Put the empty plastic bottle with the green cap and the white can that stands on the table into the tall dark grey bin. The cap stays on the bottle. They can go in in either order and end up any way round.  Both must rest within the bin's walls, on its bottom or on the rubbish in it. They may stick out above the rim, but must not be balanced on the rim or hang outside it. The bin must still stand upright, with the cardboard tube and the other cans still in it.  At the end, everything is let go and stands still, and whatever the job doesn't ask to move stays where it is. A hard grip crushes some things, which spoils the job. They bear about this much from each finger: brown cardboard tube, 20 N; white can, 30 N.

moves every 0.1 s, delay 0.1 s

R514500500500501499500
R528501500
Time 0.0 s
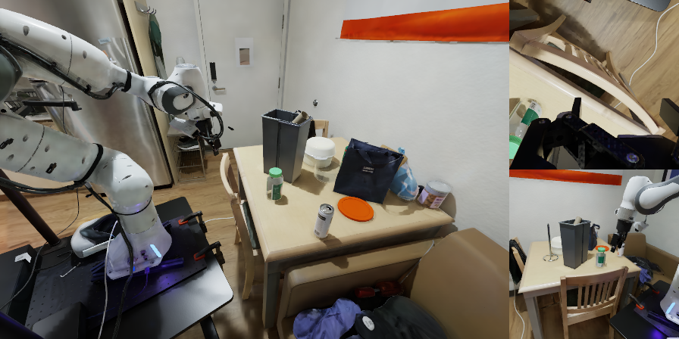C534 R452611448506599515425494566087e376516347

R543502500501503498500
R553503499500503498500
R557504500500503497500
R544503501
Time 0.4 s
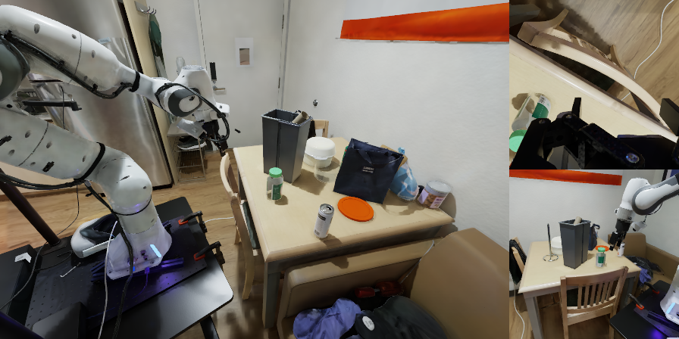C534 R461612447508598517427494568087e379514351

R544503502499502497500
R546503502500503497500
R552504502500503496500
R543503501500502497500
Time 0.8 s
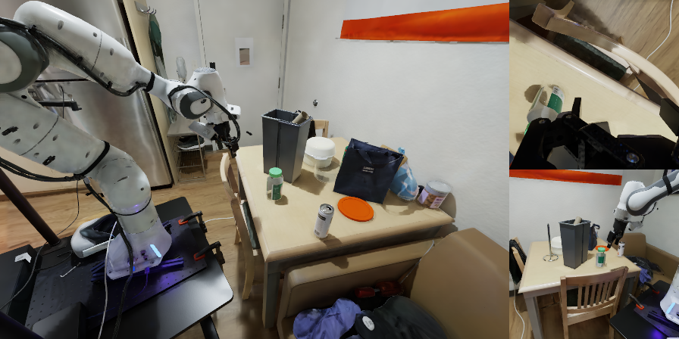C534 R473613447511598518430495571087e384510357

R545505501499503497500
R548505501500503496500
R553506501500504496500
R543505501500503497500
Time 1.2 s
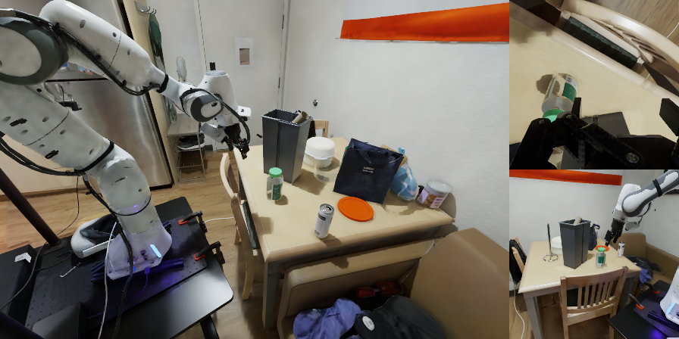C534 R485615447515597519433496574087e391508363

R545507501499503497500
R548507501499503496500
R553508501500503496500
R544507501500502497500
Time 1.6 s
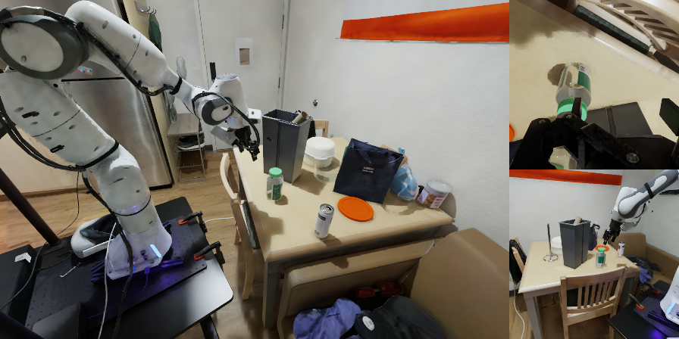C534 R496617447519596519437497577087e398507369

R544508501500502497500
R543508502499502497500
R542507502499502497500
R539507501499501497500
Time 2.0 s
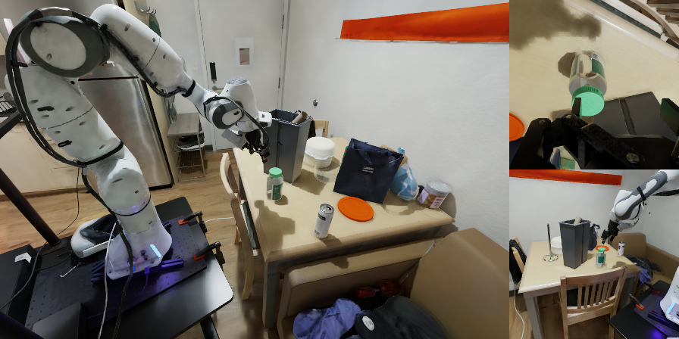C534 R507619447521596519440498580087e405507374

R533505501
R529504501
R525503501499500498500
R522502501
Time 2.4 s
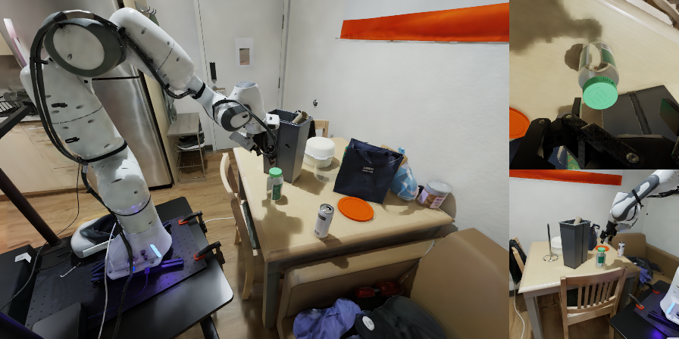C534 R514621447523596518441498581087e411507378

R520502500
R519501500
R519501500
R519501500500499498500
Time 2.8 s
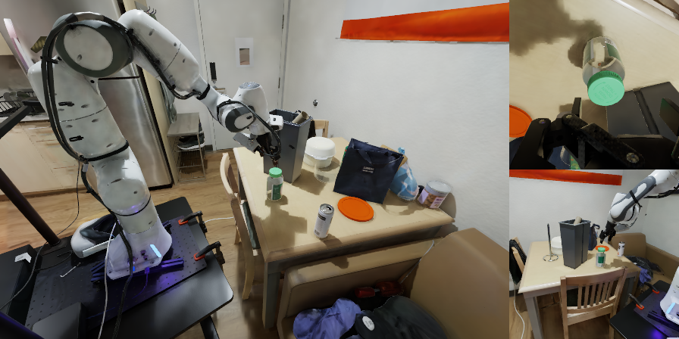C534 R518622447523596518442499581087e414508380

R516501500
R513500500
R510499500
R508498500
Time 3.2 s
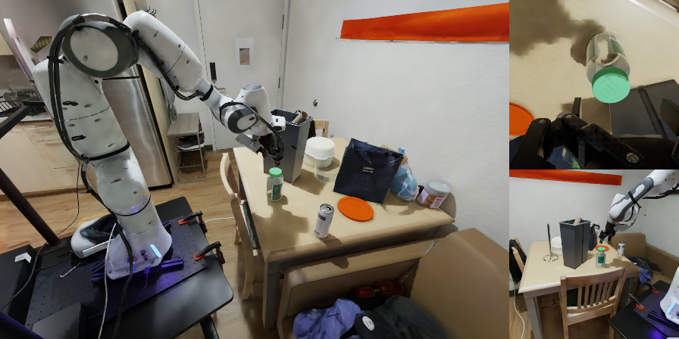C534 R520623447524595518442499581087e416508381

R508498500
R507498500
R506498500
R504499501
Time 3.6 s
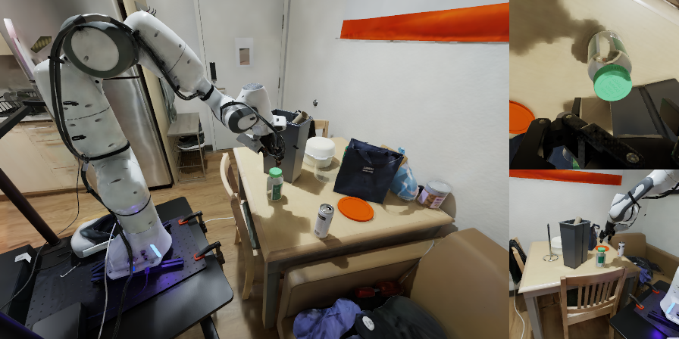C534 R521623447524595518441499581087e416508381

R502500501
hold
hold
hold
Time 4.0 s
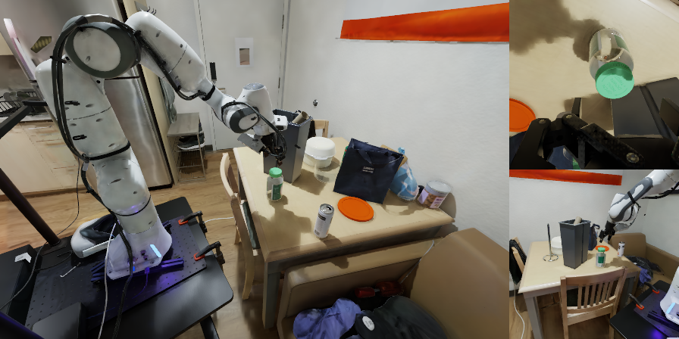C534 R522623447525595518441500581087e417508381

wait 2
R503513503
R506527506
R508541508
R509550510
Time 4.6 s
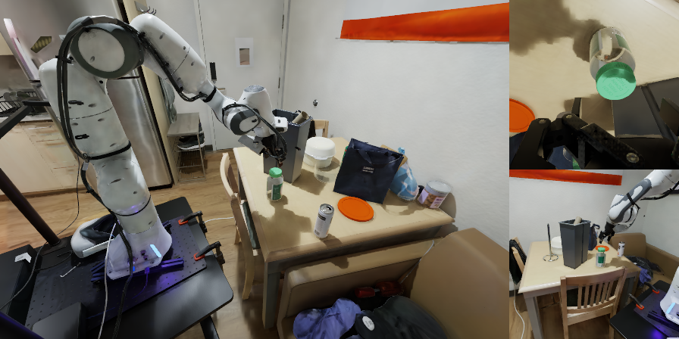C534 R523626448525595518441500581087e419509383

R507541509
R506534509
R505526510
R503516509
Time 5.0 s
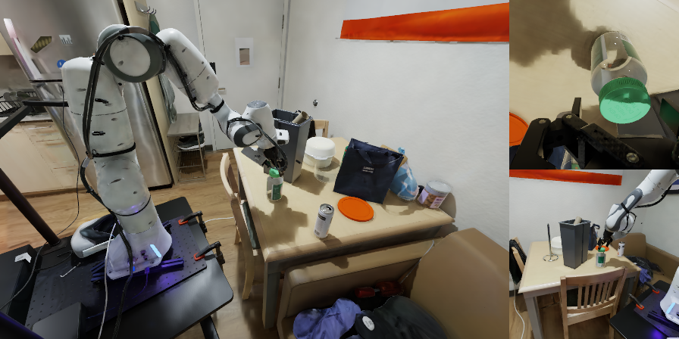C534 R526639448525595518441500581087e428512388

R501508507
R500502506
R499499505
R498499505
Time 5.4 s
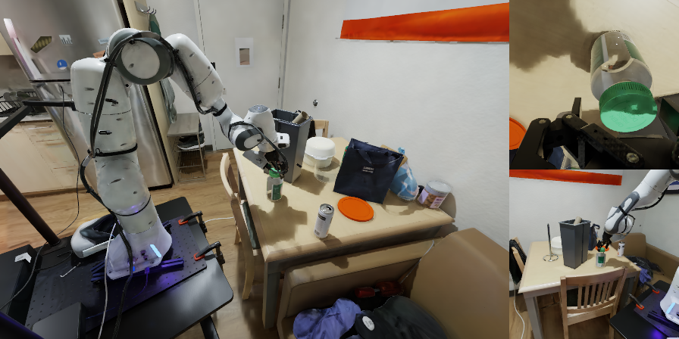C534 R527642449525595518441500581087e430513390

R497499504
R497500504500500500460
R498500502500500500460
R499500501500500500460
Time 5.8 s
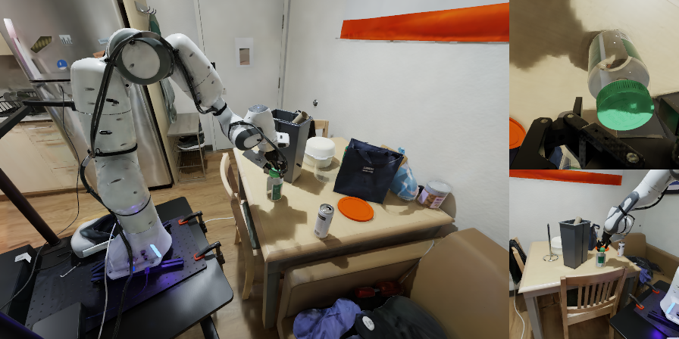C534 R526642450525595518441500581081e430513391

R499500500500501500460
R500500500500501500460
R499500500500501500460
R499500500500501500460
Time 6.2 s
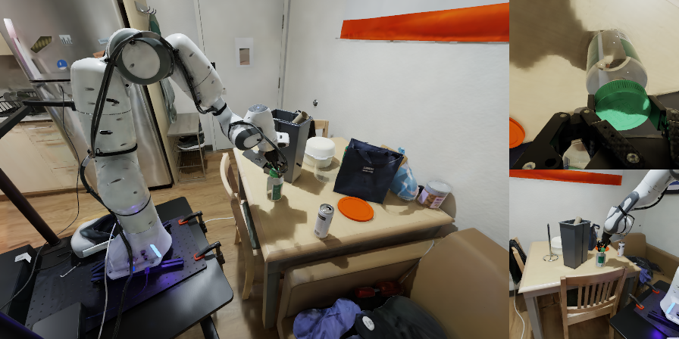C534 R526642451525595518441500580060e430513391

R500500499500501500460
hold
hold
hold
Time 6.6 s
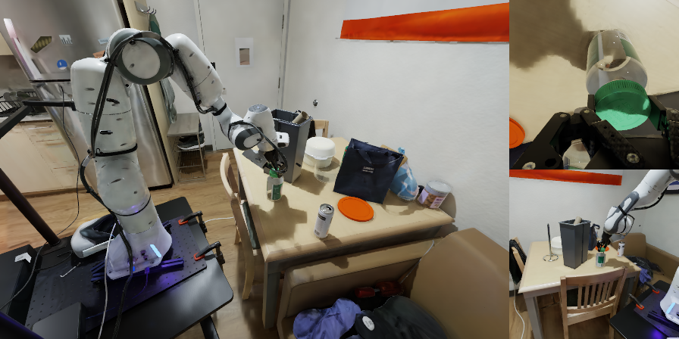C534 R526642451525595518441500581060e430513391

hold
R499489498
R498478498
R495457497
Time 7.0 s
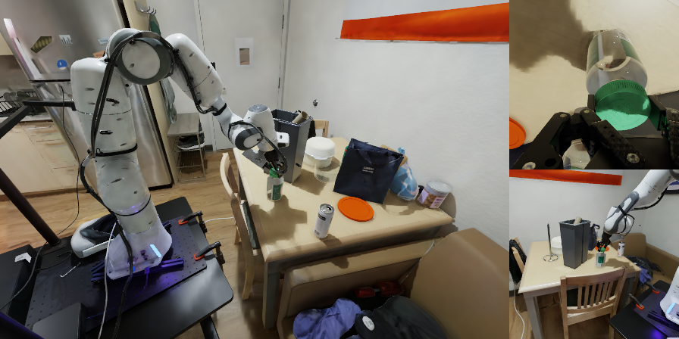C534 R526641451525595518442500581060e430513390

R492439495
R489424494499498501490
R487416493499497501490
R485414493498496501490
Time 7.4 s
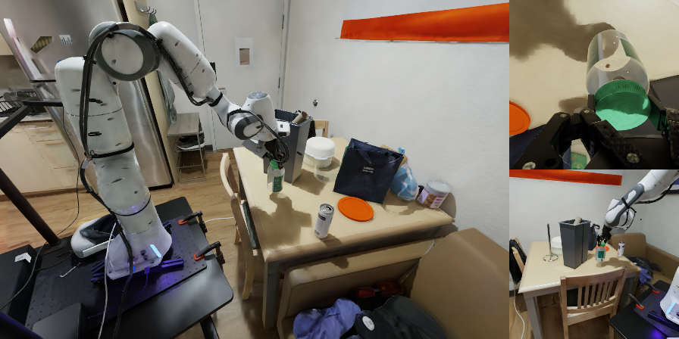C534 R526627451525595520441499581060e423510385

R484416494498496501490
R484419497498496501490
R485421499498495500490
R486422503497495500490
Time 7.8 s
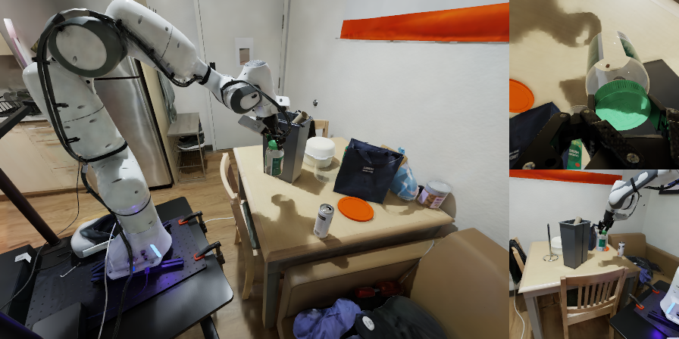C534 R523603452525595521439498579060e411507377

R487423506497495500490
R488424511497495501490
R489425514497495501490
R491427521497495501490
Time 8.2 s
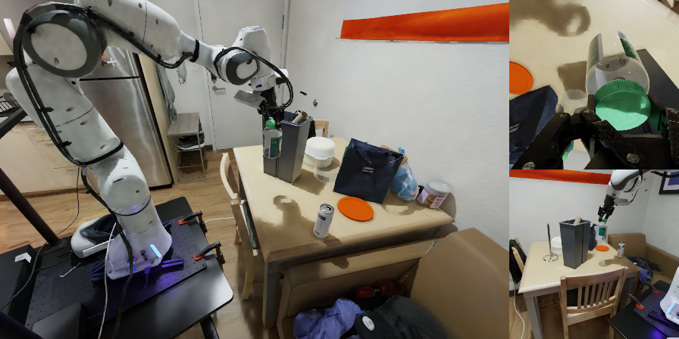C534 R520580455524594523436498577060e405507373

R493429526497495500490
R497433535497495501490
R501438542496495501490
R508452546496496501490
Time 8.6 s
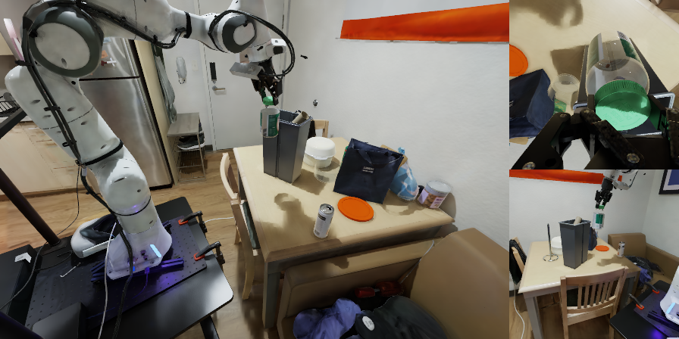C534 R517559463523594524432498573060e406507375

R513464547496497501490
R516473546496498501490
R514483532496498501490
R515487533496498501490
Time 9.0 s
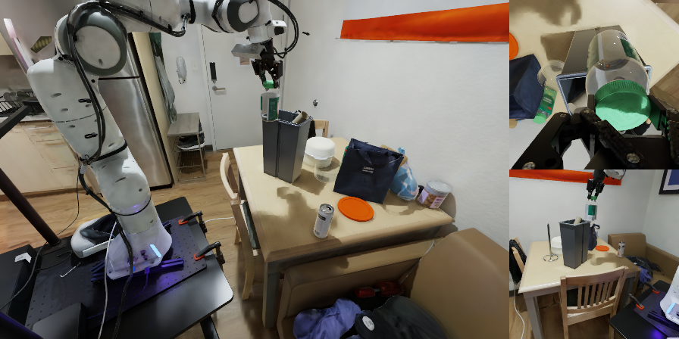C534 R518548477522594525430498571060e413508382

R516488535496498501490
R517487541497498500490
R514490532497499500490
R515494532497499500490
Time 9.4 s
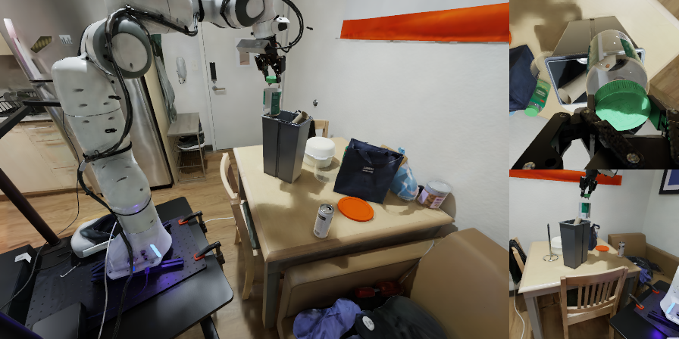C534 R521545487522594525428498570060e421511390

R515496529497499500490
R515496528497499500490
R514497526
R513497521
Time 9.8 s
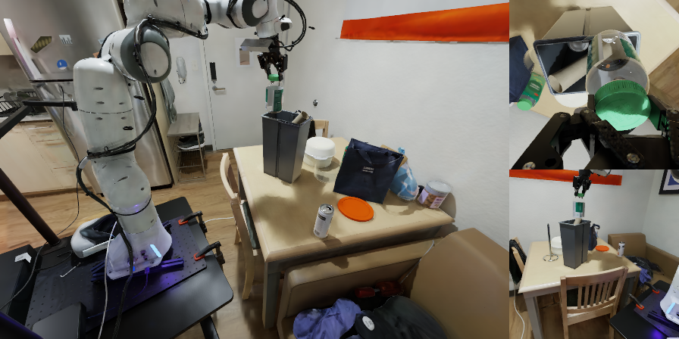C534 R524545496521595524427499569060e428514397

R512497517
R510497513
R509497510
R507497508
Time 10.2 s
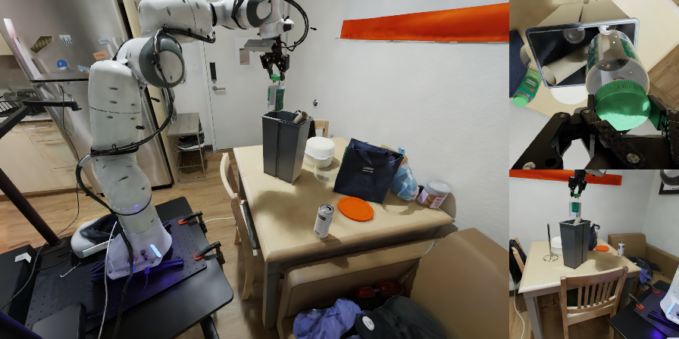C534 R527546502521595524427499569060e433518403

R507497507
R506498507
R506498506
R505498503
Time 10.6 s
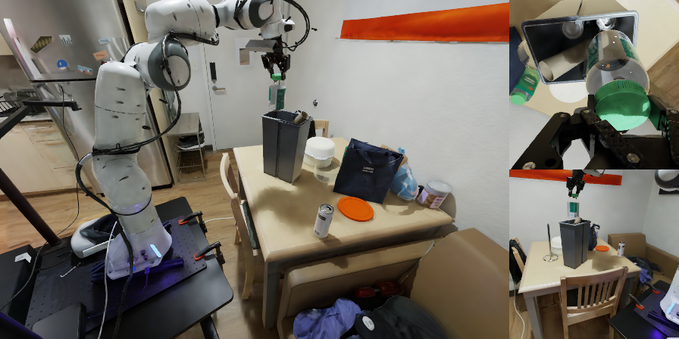C534 R528546505521595524427499569060e435521406

R504497500
R503496498
R502496497
R501496497
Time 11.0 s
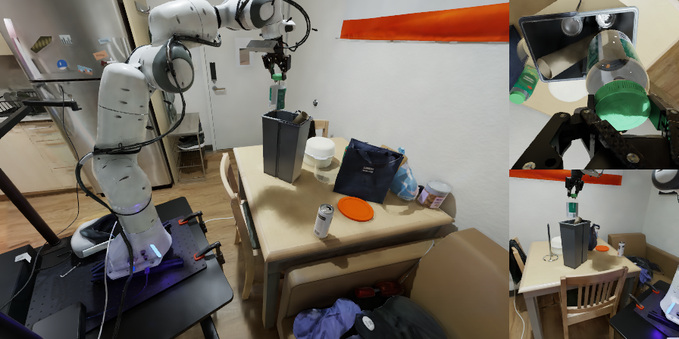C534 R529546506521595524427499569060e436522407

R501497496
R501498497
R502499498
hold
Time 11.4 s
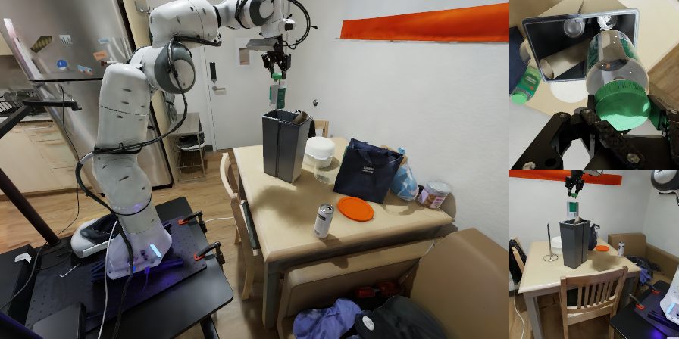C534 R529545505522595522427500569060e437523408

hold
hold
hold
hold
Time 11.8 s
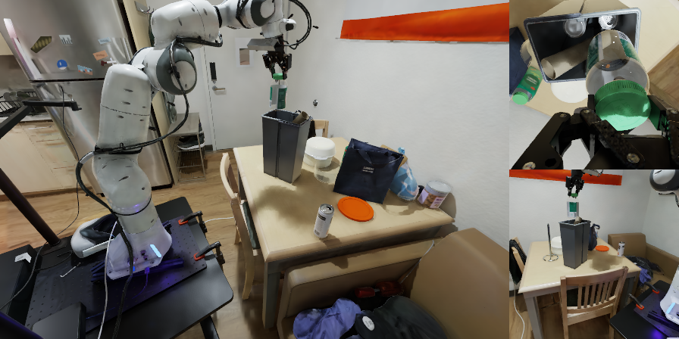C534 R530545505521595522427500569060e438523408

hold
R498512501
R497525501
R496539501
R495548499
R493545495
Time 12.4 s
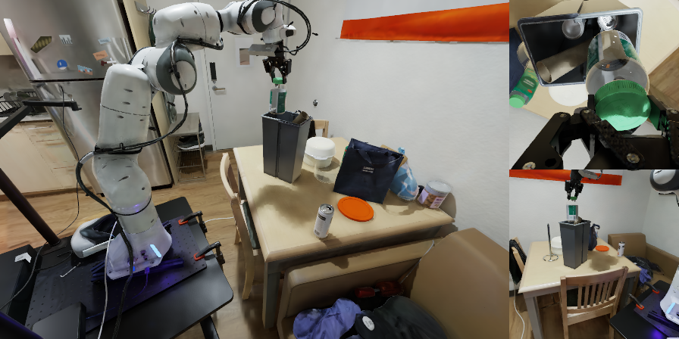C534 R530554507520595522427500568060e437523408

R490545492
R489544489
R489541488
R490540488
